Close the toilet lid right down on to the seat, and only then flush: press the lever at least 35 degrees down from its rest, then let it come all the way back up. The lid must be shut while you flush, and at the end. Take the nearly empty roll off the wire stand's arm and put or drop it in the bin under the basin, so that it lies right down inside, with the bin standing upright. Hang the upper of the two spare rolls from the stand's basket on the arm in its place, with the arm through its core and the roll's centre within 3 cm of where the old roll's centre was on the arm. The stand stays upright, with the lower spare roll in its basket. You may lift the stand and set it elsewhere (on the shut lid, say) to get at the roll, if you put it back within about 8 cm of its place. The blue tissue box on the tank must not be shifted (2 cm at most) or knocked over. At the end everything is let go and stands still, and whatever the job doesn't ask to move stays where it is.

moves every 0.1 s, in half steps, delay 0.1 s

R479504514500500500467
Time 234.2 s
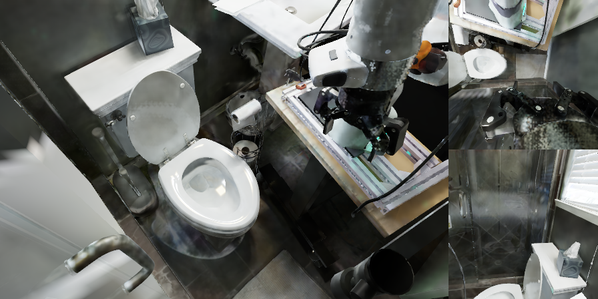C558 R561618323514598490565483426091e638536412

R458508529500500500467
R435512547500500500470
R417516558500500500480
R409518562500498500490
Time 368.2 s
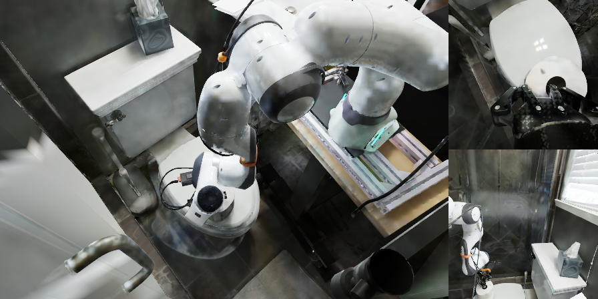C558 R486761356493593537597499523045e525595354

R503502502
R503502502
R503502502
R503502502
R503502502
R503502502
R503502502
R503502502
R503502502
R503502502
R503502502
R503502502
R503502502
R502482501
R497462500
R496424499502500497490
R493388500504498495490
R509380512510494480490
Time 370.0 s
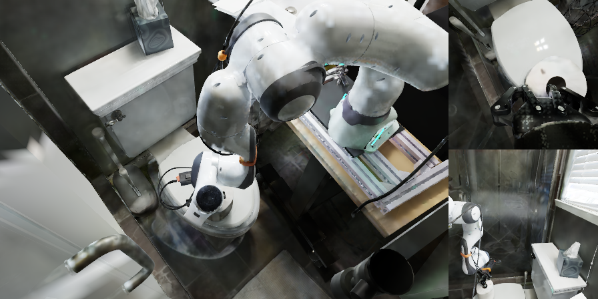C558 R484758355491593537597500523044e525592355

R528382526518490466490
R545408536522486454490
R555432543521484448490
R559452544522484447490
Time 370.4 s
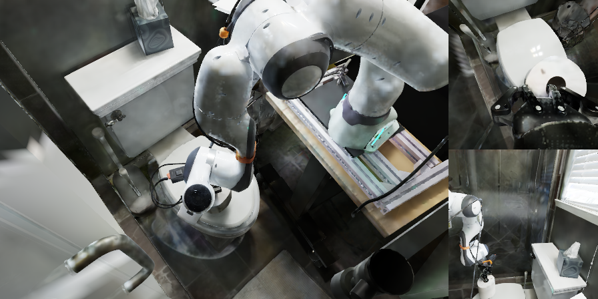C558 R484747358499589545595487528044e526584357

R559462541521484446490
R552466537521484446490
R548470533521484446490
R546476529521484446490
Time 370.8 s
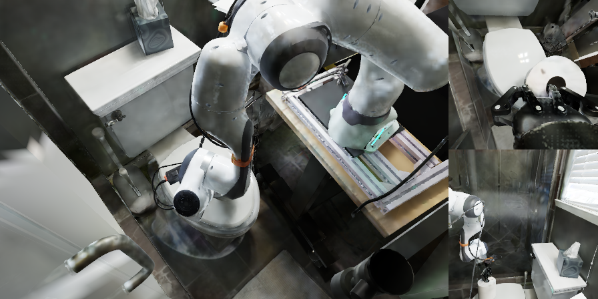C558 R490742366515580558586461533043e525584360

R546480529520486443490
R547482527520486443490
R545482526520488443490
R545480526520488443490
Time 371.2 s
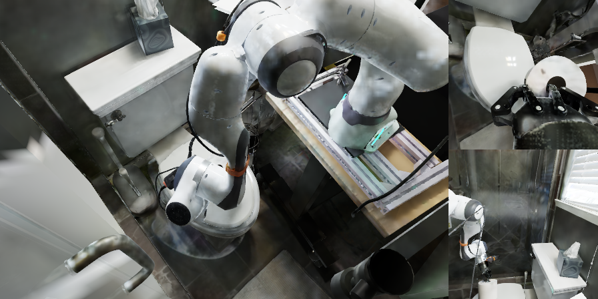C558 R495740372526568569572439533043e524589359

R545480523520488443490
R544478521520486443490
R546476519521486441490
R544476518519488444490
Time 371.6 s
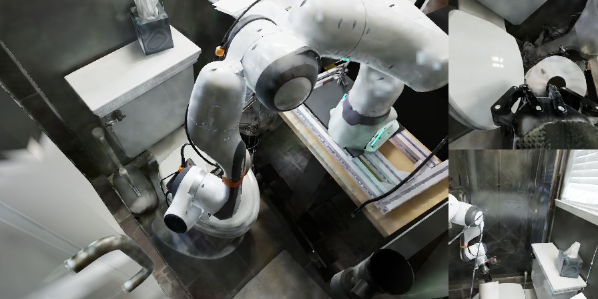C558 R499738378532552579554421530043e524596357

R541478515518492449490
R536478512515494454490
R528478506509498464490
R525478504508500466490
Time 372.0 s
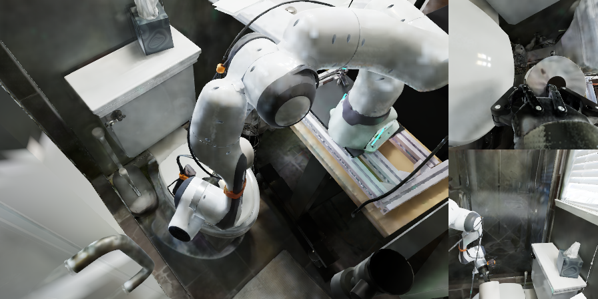C558 R503738381535540585539411526043e525604354

R524474505510500467490
R525472506510500467490
R527474508511500466490
R526476505510500467490
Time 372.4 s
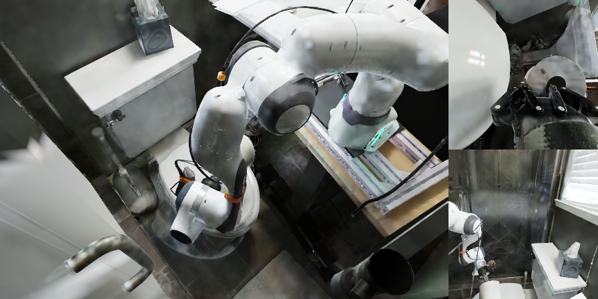C558 R504737382535534587531408523043e525607353

R523478502506502472490
R520478497504504478490
R516478495502504481490
R515476494500506483490
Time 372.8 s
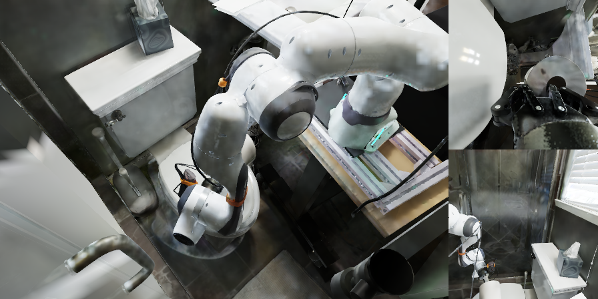C558 R505737384535529589526406520043e526610352

R515474494500506483490
R516474495502506484490
R515480494501504486490
R512486494500504490490
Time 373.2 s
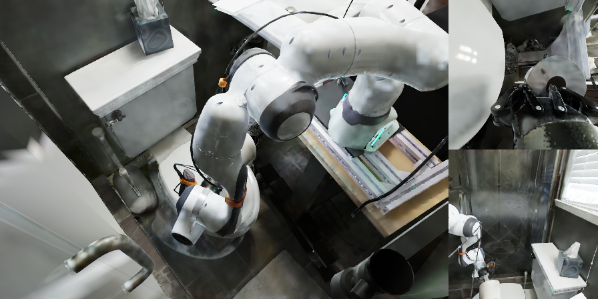C558 R506735383538526589522404519043e526610352

R508492496499502494490
R504496498
hold
hold
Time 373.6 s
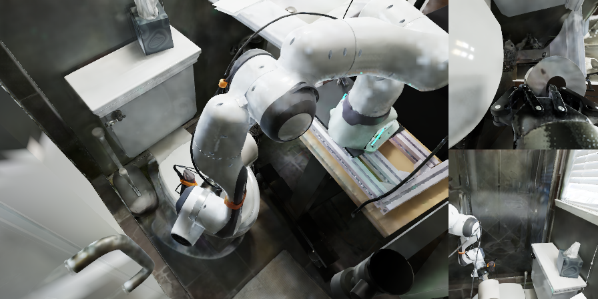C558 R507734383540526588519404519043e526610352

hold
R488496516501500498490
R479494532
R463492552504500495490
R451492569506500495490
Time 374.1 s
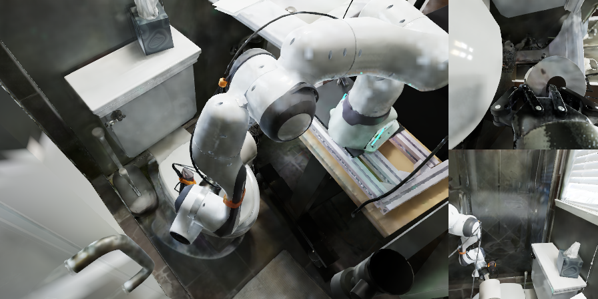C558 R505733386540524589518403518043e526610352

R459498559504500495490
R459504562504500495490
R460508560504500495490
R460508560505498496490
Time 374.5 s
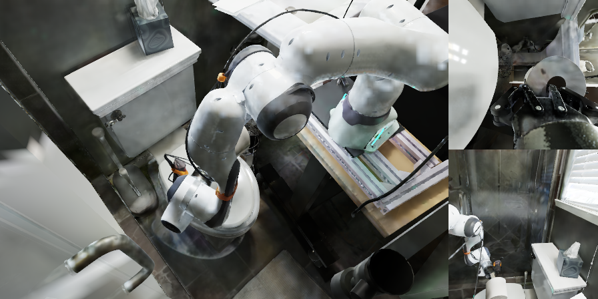C558 R499731395542521588516403516043e525612355

R468510546505496496490
R470512540504496498490
R472512537504496498490
R474510535504496498490
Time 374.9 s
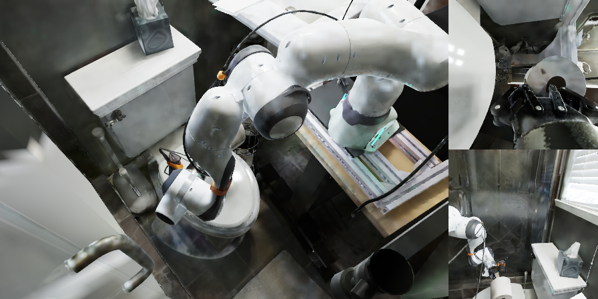C558 R495730400542519589514402514043e525614357

R474510535502496497490
R476510532
R477510530
R480510530504496498490
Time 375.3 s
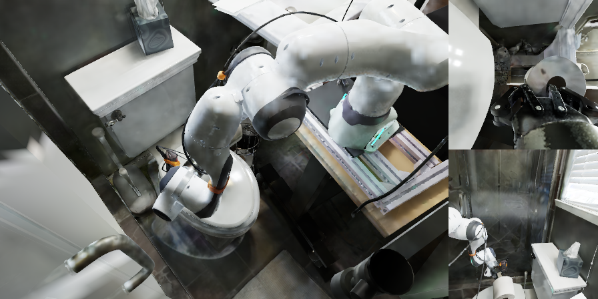C558 R493730403543518589513402514043e524616358

R480510530504496498490
R481510528504496498490
R485512524
R488512519
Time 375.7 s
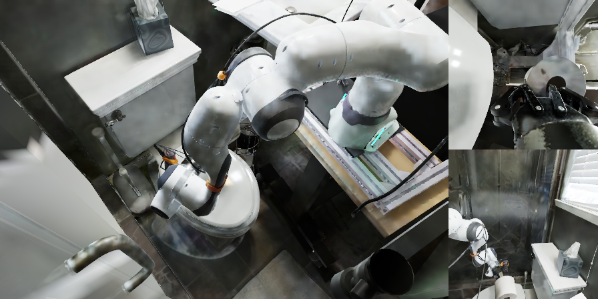C558 R491730405543517589512402513043e524617358

R491512516
R491512516
R495510514
R498510506
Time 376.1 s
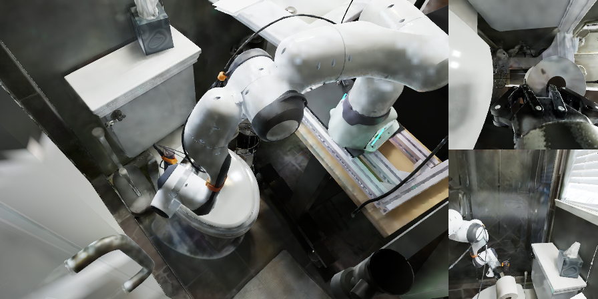C558 R490730407541516590512401512043e525619359

R500506500
R501502496
R501498496
R501498496
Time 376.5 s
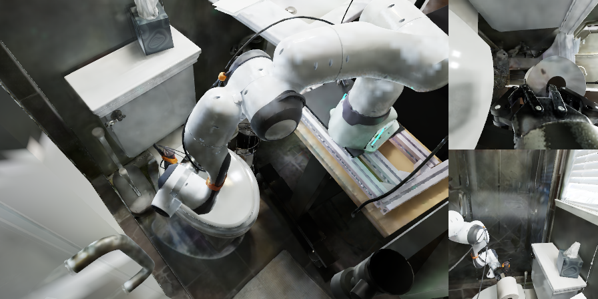C558 R490731407541516590512401512043e525620360

hold
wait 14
R508498509
R517500518503500500490
R532504531505500496490
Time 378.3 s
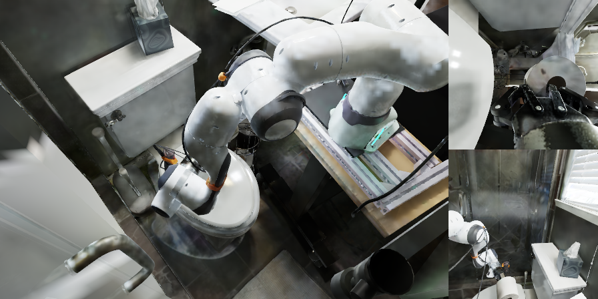C558 R490731407541516590511401512043e525620360

R541508545505498496490
R548512556506498495490
R552518561504498495490
R552522561504498495490
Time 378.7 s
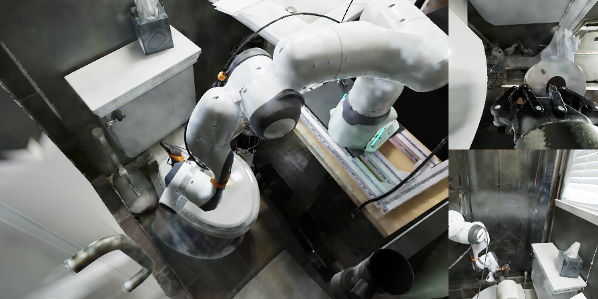C558 R498732414543509590507401507043e524620361

R552524561502498497490
R555524561502498497490
R556524562502498497490
R556524562502498497490
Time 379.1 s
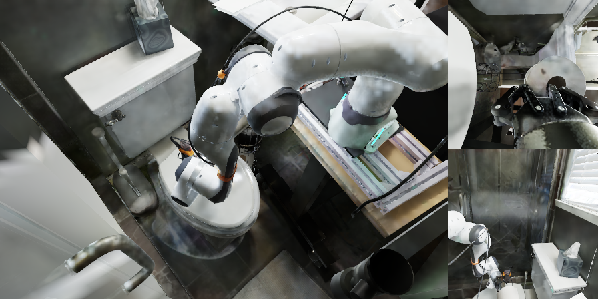C558 R505733421543505590504400504043e524620363

R556526559502498497490
R539524541
R536526539500498500490
R531526536500498500490
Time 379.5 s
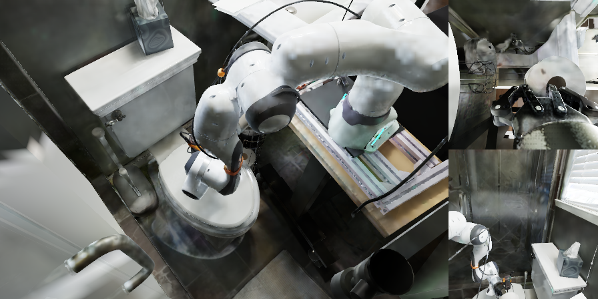C558 R513734429543501590501400500043e523620365

R526526532
R524530531
R523534530497498500490
R521536526
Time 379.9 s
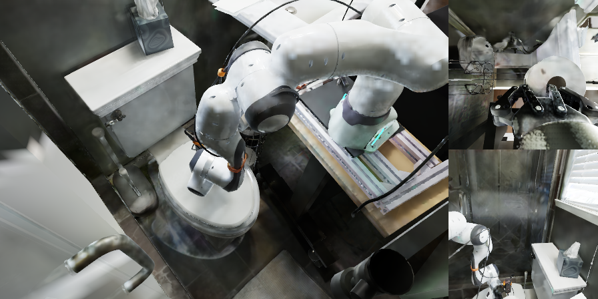C558 R516734433542498591499400499043e523620366

R519536522
R512540517
R509544512495500504490
R506550509495500504490
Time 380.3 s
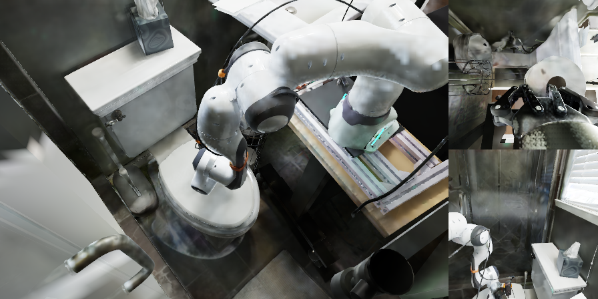C558 R518734435542497591498400497043e523621367

R502554507494500505490
R502554504494500505490
R500554503494500505490
R500552500492500507490
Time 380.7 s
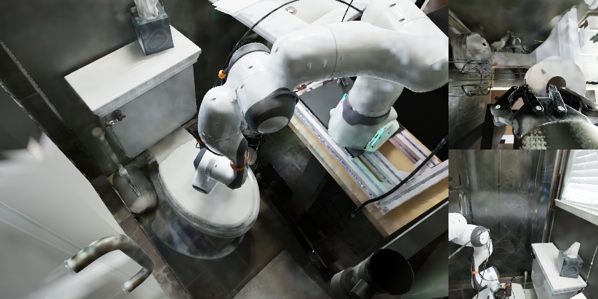C558 R519735436542496591497400497043e523622367

R500552500492500507490
R498552499492500507490
R498552499492500507490
R500548500492500507490
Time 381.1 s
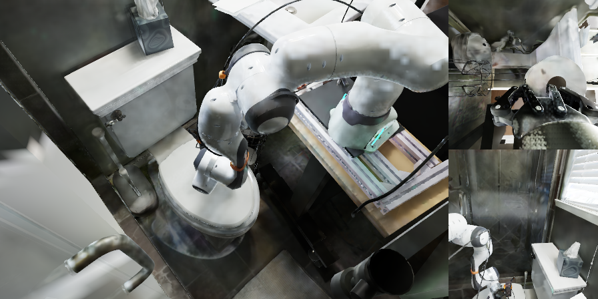C558 R519735436542496591497400497043e524623367

R501546498494500505490
R501544498492500504490
R500544497491502506490e503522512
R501544496491502506490
R501544496491502506490
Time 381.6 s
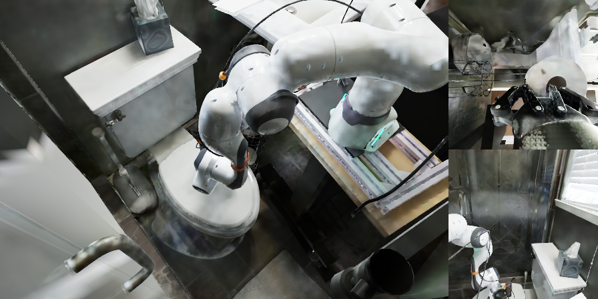C558 R518736437541496591498400497043e524624367

R502540497492502504490
R502538497492502504490
R502538497492502504490
R499534492492502504490
R494530488492502504490
R486522479492502504490
R479514472492502504490
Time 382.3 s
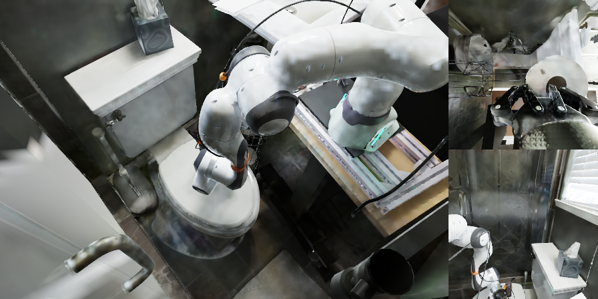C558 R518737436541496591498400497043e524624367

R470512463492502504490
R464510458493502502490
R459512455493502502490
R456512452494502501490
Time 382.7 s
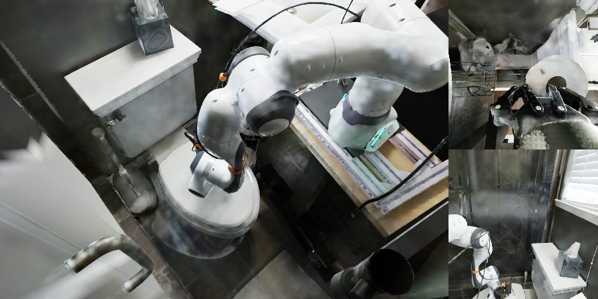C558 R514737431541498591501400498043e524624366

R456514452
R460516453
R463516455498502496490
R467516458499504494490
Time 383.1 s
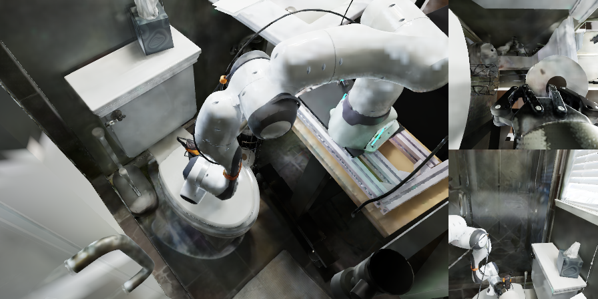C558 R507737425540501591502400500043e525627365

R467516458499504494490
R467516460499504494490
R469512462498504496490
R470510463
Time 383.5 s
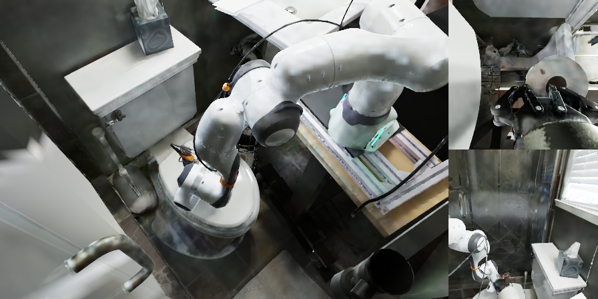C558 R502739420540501592502400500043e527631363

R475502464497504498490
R478492463497506498490
R482476467494506501490
R486464469492504504490
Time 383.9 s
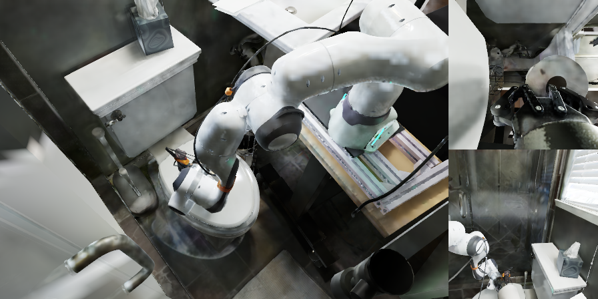C558 R497740417540504591504400502043e528633362

R488452473489504504490
R491442476487504508490
R499450482490504507490
R510456487493504502490
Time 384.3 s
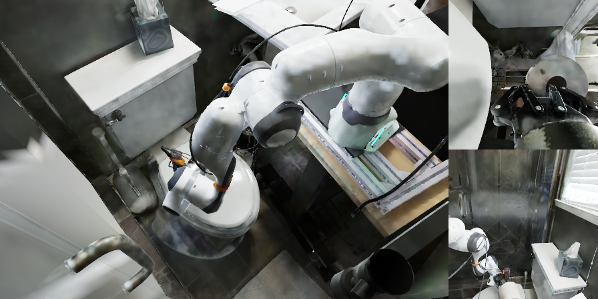C558 R494737414540509591507400506043e527629362

R518468493496506499490
R521478498
R520482497
R517482498
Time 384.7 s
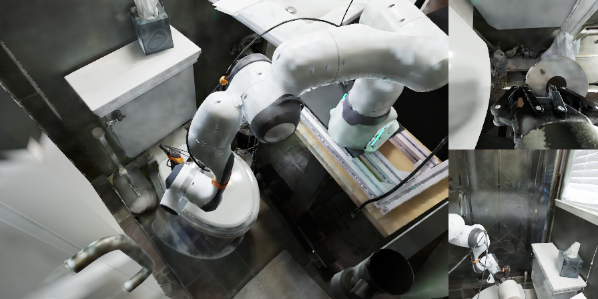C558 R494735413540511591508401508043e525623361

R512482497
R507486498
R504490498
R503498500
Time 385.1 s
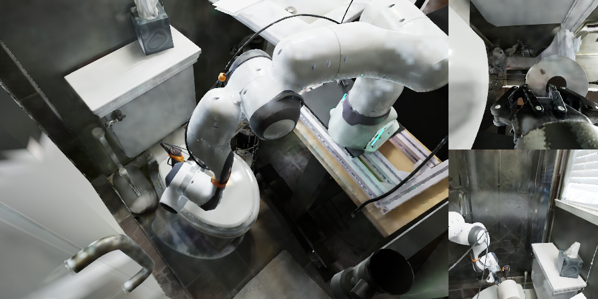C558 R495732413542511590508401509043e524621361

hold
R502504501
R499504502
R497504500
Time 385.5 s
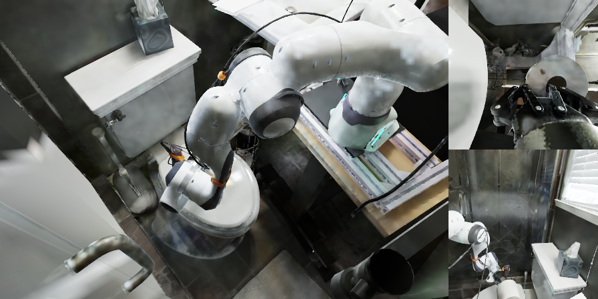C558 R496732413542511590508401509043e524620361

R497504500
R497504500
R497504500
R497504500
R497504500
R497504500
R497504500
R497504500
R497504500
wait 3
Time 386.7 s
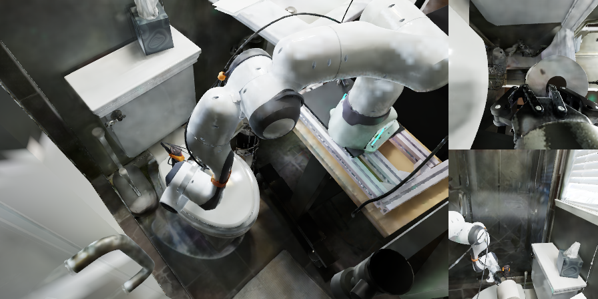C558 R496733413542512590508401509043e524620362

hold
R499496502
R499496502
R499496502
R502496504
R504496508500498500490
R509498514
R514500521501496498490
